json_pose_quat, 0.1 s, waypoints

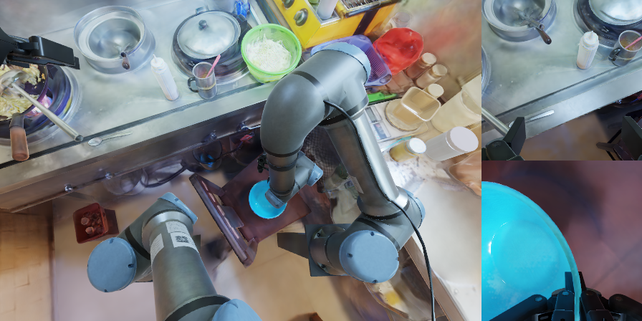R 281 -164 -236, -26 8 -96, 91 -30 -28, 4. L 380 357 446, 51 0 -86, -3 -100 -2, 88. Camera 68 12 765, 32 -2 -95, -3 -100 2
{"right": {"position": [0.281, -0.164, -0.236], "rotation": [0.111, -0.802, -0.580, 0.084], "gripper": 0.004}, "left": {"position": [0.380, 0.357, 0.446], "rotation": [0.005, -0.964, 0.017, -0.264], "gripper": 0.088}}

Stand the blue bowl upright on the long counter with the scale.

{"right": {"position": [0.293, -0.161, -0.225], "rotation": [0.111, -0.800, -0.584, 0.084], "gripper": 0.000}}
